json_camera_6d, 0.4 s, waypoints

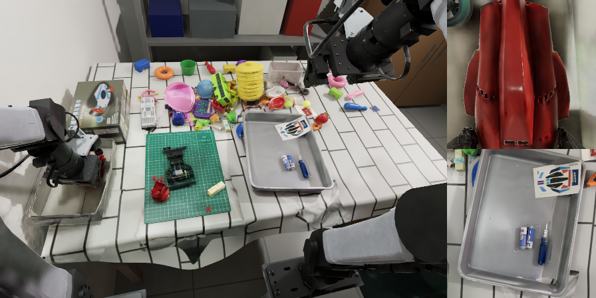R 210 -136 465, -15 19 97, 98 -11 17, 94. L -354 82 616, -7 48 88, 100 7 4, 48. Camera 578, 7 -63 -77
{"right": {"position": [0.210, -0.136, 0.465], "rotation": [-0.138, -0.977, 0.165, 0.979, -0.109, 0.172], "gripper": 0.094}, "left": {"position": [-0.354, 0.082, 0.616], "rotation": [0.038, -0.876, 0.481, 0.997, 0.065, 0.040], "gripper": 0.048}}

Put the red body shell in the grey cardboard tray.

{"right": {"position": [0.210, -0.136, 0.465], "rotation": [-0.137, -0.977, 0.165, 0.979, -0.108, 0.171], "gripper": 0.094}, "left": {"position": [-0.354, 0.084, 0.622], "rotation": [0.039, -0.880, 0.474, 0.997, 0.065, 0.040], "gripper": 0.037}}
